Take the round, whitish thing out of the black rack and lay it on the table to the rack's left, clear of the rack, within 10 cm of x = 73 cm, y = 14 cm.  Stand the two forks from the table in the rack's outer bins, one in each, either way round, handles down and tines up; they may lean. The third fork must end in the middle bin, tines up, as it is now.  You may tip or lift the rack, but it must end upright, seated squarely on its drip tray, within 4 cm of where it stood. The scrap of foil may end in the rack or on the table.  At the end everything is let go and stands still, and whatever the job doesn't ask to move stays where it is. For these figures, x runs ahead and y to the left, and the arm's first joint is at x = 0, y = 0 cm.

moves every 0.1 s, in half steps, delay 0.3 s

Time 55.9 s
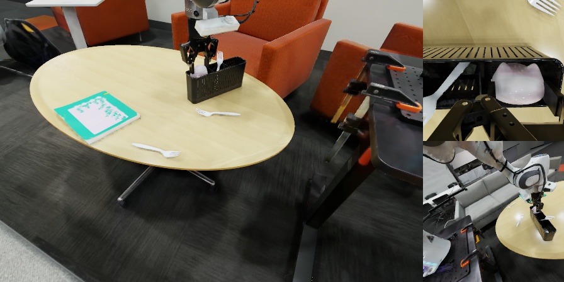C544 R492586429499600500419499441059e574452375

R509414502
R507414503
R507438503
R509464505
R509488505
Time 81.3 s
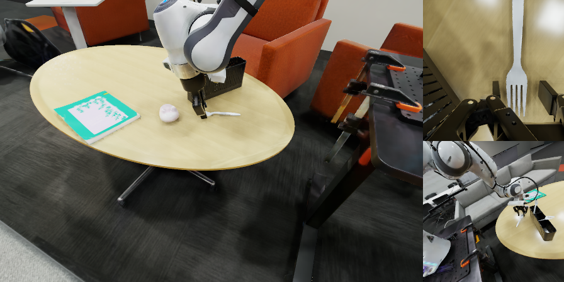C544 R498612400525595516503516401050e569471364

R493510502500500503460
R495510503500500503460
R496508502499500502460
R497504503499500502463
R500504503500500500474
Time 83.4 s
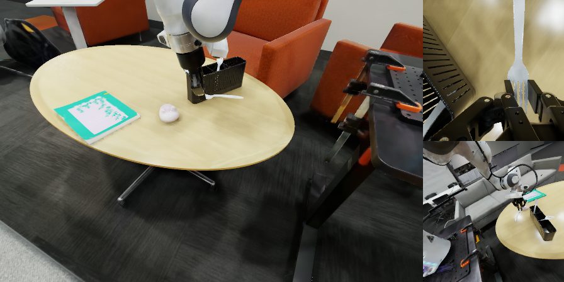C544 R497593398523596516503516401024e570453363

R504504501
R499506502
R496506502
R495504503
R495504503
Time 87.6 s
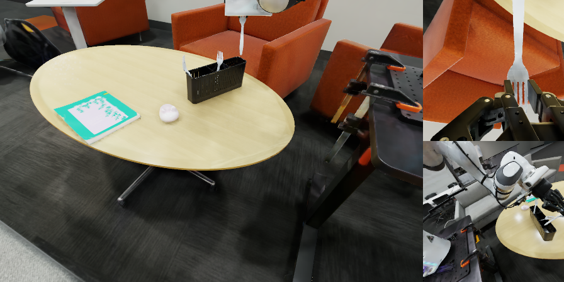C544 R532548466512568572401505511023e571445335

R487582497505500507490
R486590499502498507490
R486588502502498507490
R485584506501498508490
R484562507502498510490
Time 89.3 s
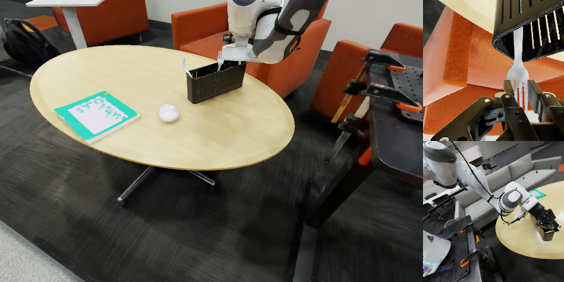C544 R533577464514565575401503516023e568470334

R499492504
R501490506
R501490506
R502490504
R500490503
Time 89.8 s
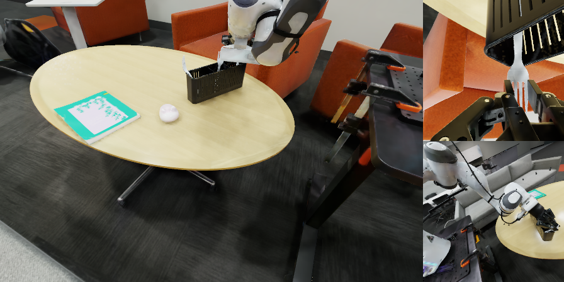C544 R531579463511566575401499515023e568471334

R500490503
R500492500
R501496498
R503498497
R501498496
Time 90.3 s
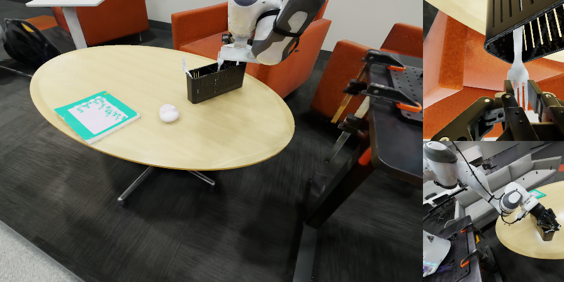C544 R531578464511565575401500515023e568471335

R501498496
R501498496498500499527
R501498496498500499527
R503498497498500499527
R503498497498500499518
R503478484498502499508
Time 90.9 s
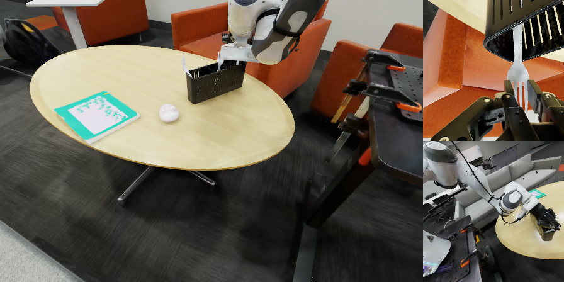C544 R531578464511565575401500514027e568471335

R501458473
R499428456
R499404443
R501388432
R505384427
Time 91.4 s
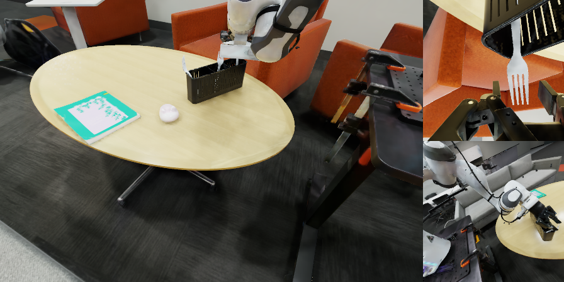C544 R530575463510565575401500514050e568468333

R509418443
R513452464
R514480486
R512492502
R505496507
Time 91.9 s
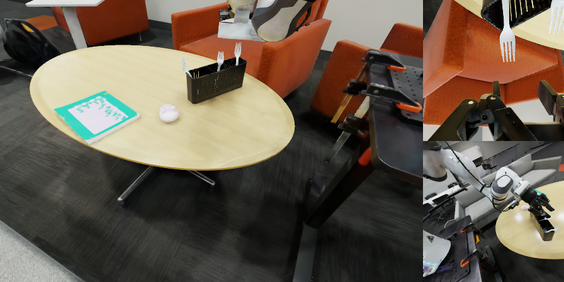C544 R528557452511566575401500514050e572455322

R496496505
R492496504
R492498501
R492498501
R492500501
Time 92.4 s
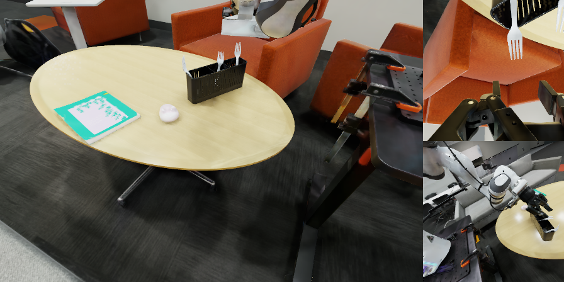C544 R531556452512566574401501515050e573452321

R493500499
R496500499
hold
hold
hold
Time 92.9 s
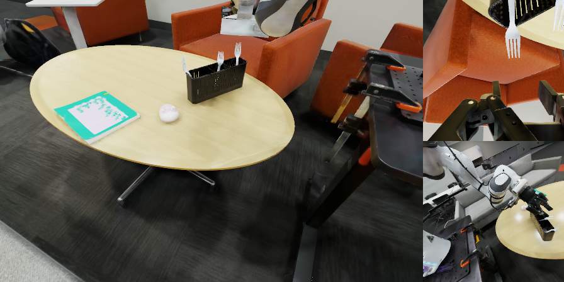C544 R530555452512566574401501514050e573452321

hold
hold
hold
hold
hold
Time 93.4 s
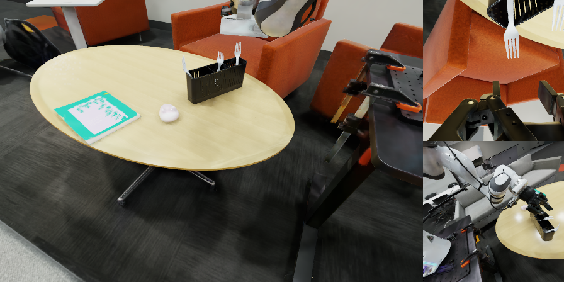C544 R530555452512566574401501515050e573452321

hold
hold
hold
hold
hold
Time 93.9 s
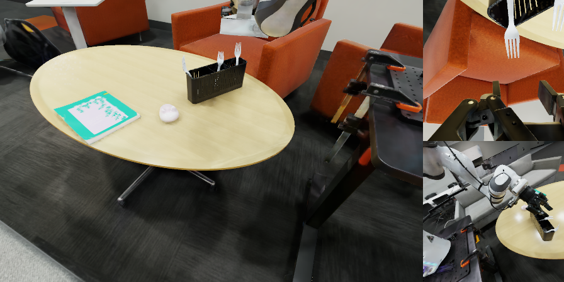C544 R530555452512566574401501515050e573452321

hold
hold
hold
hold
hold
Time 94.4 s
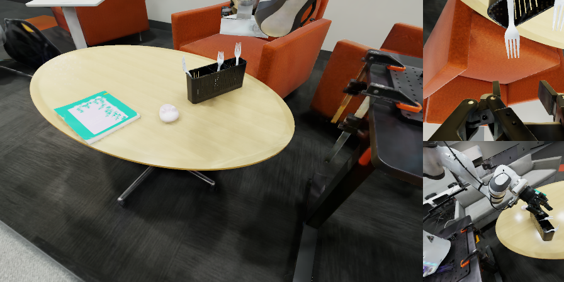C544 R530555452512566574401501515050e573452321

done
